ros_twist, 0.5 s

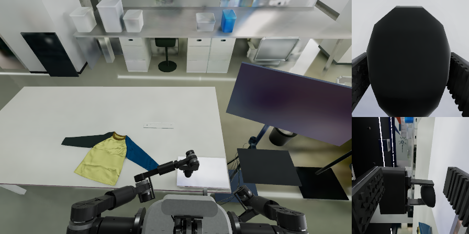R 299 -145 105, 100 -1 -1, -1 -1 -100, 52. L 457 -31 54, -1 1 -100, 0 -100 -1, 60. Camera -71 23 1336, 64 4 -77, 4 -100 -1

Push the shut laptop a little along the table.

right_twist: {linear: {x: 0.000, y: 0.000, z: 0.000}, angular: {x: 0.00, y: 0.00, z: 0.00}}
right_gripper: {position: 0.052}
left_twist: {linear: {x: 0.001, y: 0.000, z: -0.015}, angular: {x: 0.00, y: 0.00, z: 0.00}}
left_gripper: {position: 0.054}
